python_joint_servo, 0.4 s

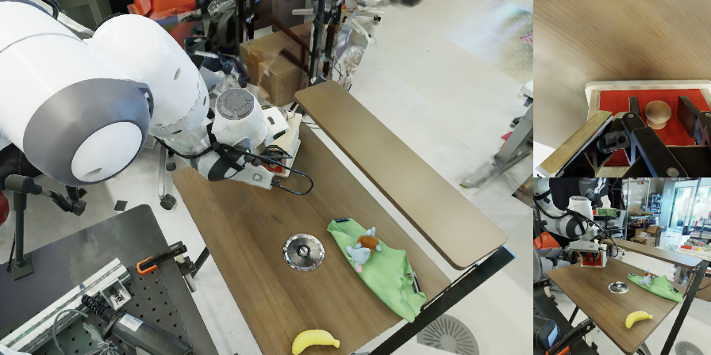R joints 10 49 14 -109 -3 179 -24, 632 302 57, 29 28 -92, -70 72 0, 42. Camera 336 -286 807, 30 55 -78, 88 -47 0
arm.servo_j([0.170, 0.863, 0.243, -1.897, -0.059, 3.126, -0.416])
arm.gripper.move(0.042)

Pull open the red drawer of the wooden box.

arm.servo_j([0.183, 0.862, 0.233, -1.895, -0.059, 3.129, -0.409])
arm.gripper.move(0.000)
